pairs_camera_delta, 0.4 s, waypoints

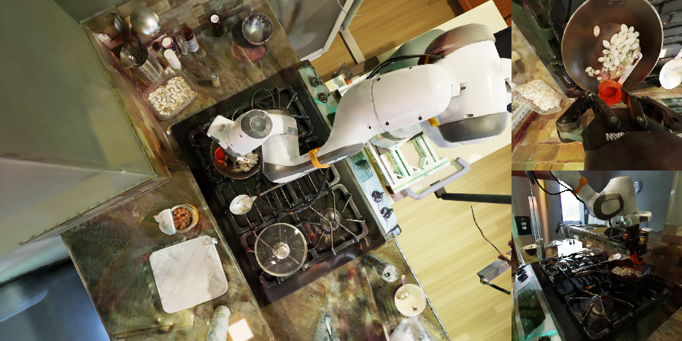R -109 -58 924, -32 14 94, 26 96 -5, 51. Camera 1058, 0 -6 -100

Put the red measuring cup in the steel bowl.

position x=+21 y=-66 z=-42 rotation rx=+1.0 ry=+4.7 rz=-0.3 grip=-40
